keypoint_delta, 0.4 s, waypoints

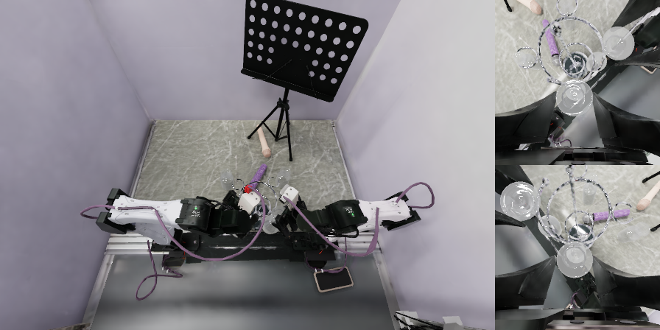R 129 728 239, -67 55 49, 61 3 79, 74. L -7 708 230, 51 68 53, 69 5 -72, 73. Camera 969, 1 85 53, 100 -2 0

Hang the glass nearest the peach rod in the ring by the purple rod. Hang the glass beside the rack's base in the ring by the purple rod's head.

R500500500527501537472498464 L498498500471497530533502467
